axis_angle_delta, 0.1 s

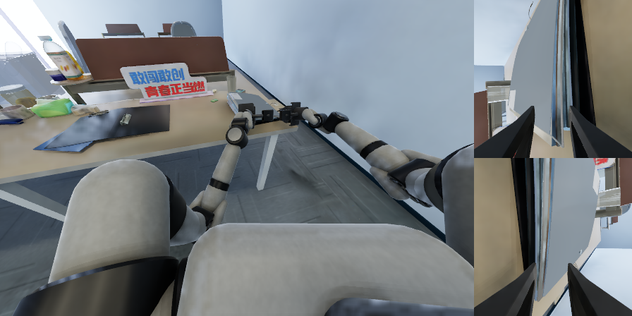R 694 -154 51, 69 61 -39, 45 7 89, 29. L 650 -1 66, 86 -28 -43, -46 -7 -89, 34. Base. Camera 64 62 383, 69 0 -72, 0 -100 0

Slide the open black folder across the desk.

right position: -0.6 -0.7 -0.1; rotation: -0.52 0.42 -0.74 0.7; gripper: 3.0
left position: -0.7 -0.2 -0.1; gripper: 3.6
base: 0.0 0.0 0.0
